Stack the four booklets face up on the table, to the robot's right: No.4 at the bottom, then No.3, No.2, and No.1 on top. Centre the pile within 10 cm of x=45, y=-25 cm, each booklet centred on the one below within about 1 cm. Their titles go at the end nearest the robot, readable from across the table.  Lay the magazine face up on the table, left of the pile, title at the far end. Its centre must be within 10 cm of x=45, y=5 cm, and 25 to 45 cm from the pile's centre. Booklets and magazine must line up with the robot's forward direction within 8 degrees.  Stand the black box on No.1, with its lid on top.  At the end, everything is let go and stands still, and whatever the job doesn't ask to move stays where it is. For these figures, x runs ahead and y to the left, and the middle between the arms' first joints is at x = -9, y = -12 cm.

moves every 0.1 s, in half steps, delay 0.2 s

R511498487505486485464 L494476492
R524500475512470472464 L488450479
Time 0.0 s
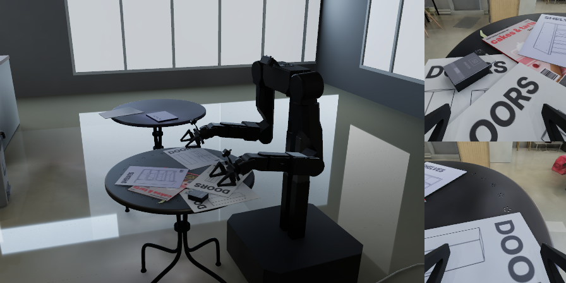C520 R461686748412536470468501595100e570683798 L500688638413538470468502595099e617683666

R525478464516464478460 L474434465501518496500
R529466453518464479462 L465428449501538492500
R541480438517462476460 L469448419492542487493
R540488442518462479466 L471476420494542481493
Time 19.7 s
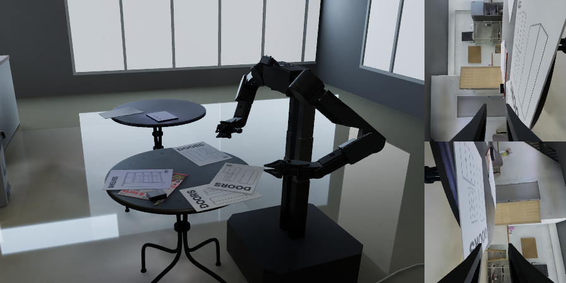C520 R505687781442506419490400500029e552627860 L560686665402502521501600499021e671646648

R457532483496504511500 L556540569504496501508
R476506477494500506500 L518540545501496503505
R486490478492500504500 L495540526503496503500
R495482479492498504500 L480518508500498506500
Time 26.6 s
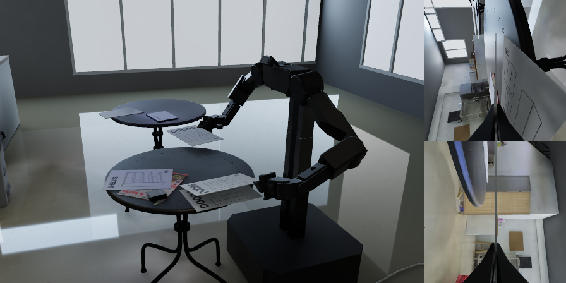C520 R479684808439500421500400500002e546625860 L543684625445522580509598480001e635639609

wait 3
L496510499
L493520495
L495526496
L501526498
L503516499e492492493
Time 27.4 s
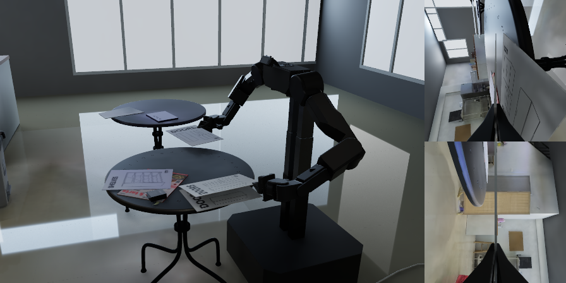C520 R479684808439500421500400500002e546625860 L541685624444521581509598481001e633640609

L500506500e494488492
L503500499493502495516
L503494491485500495516
L505490493479502493522
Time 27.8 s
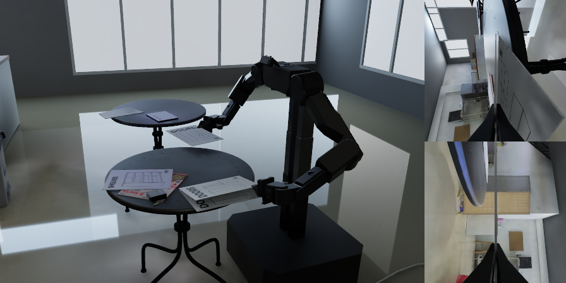C520 R479684808439500421500400500002e546625860 L541689626444520581509598482003e632641610

L507486505479504493512
L507488509482506491512
L512496513481506489508
L513502511481506489508
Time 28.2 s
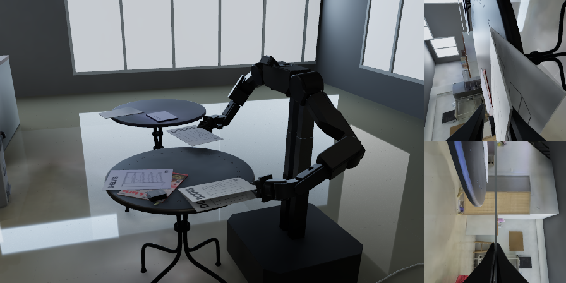C520 R479684808439500421500400500002e546625860 L539688624443531576513595471026e632637607

L516502514482506490500
L514504509479504488500
L518502509475506487500
L520496503475508487500
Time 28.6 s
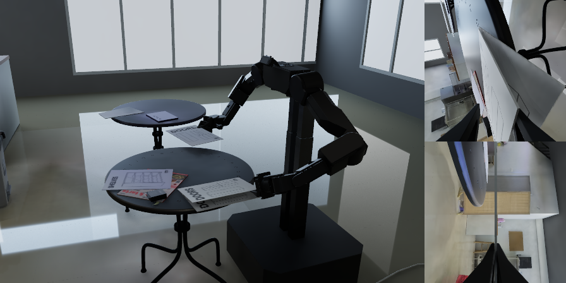C520 R479684808439500421500400500002e546625860 L539689624446545571519589459034e633632605

L522496499477508488500e501446479
L521498495484506492500
L520498490487506493500
L515498486493502495500
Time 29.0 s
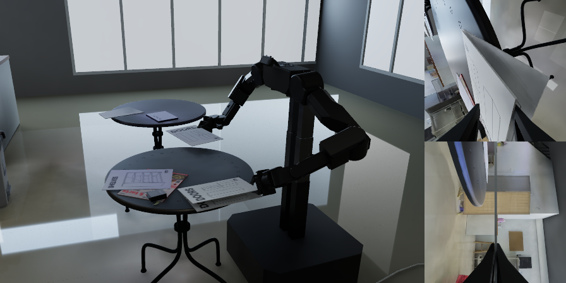C520 R479684808439500421500400500002e546625860 L541689622450559564525580446035e633625602

L517496487
L520498480
L525502471
L529502455496500494500
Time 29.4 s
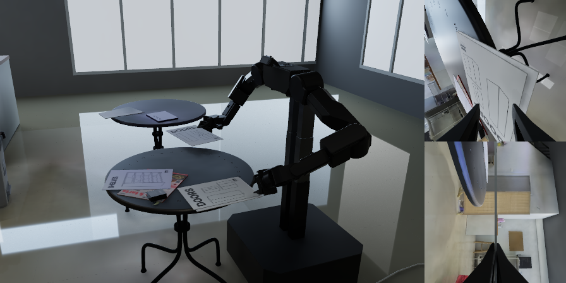C520 R479684808439500421500400500002e546625860 L542688621451561563525579443035e633622601

L529498447496498494500
L527488448495498496500
L529484453495498496500
L504482478505478485496
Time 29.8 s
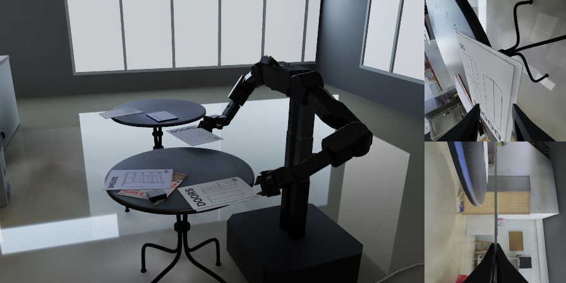C520 R479684808439500421500400500002e546625860 L545687615452561564524579443035e633620600

L480486497516458472500
L453478536521462476494
L432472554522464480500
L404466561524462485494
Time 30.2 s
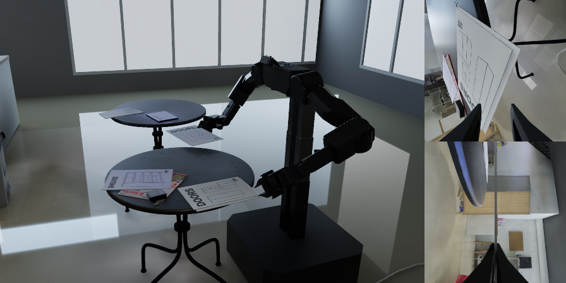C520 R479684808439500421500400500002e546625860 L543687610447563557548577459030e633617600

L394476577526464486495
L385484584527464488493
L376480581527462490500
L373482576527462490494
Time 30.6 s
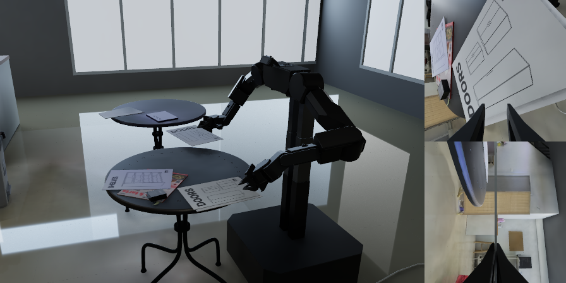C520 R479684808439500421500400500002e546625860 L525684618439564547570571493022e626628601

L371480571528464493500
L369484558528460493495
L373494548529458491500
L375498553531458492500
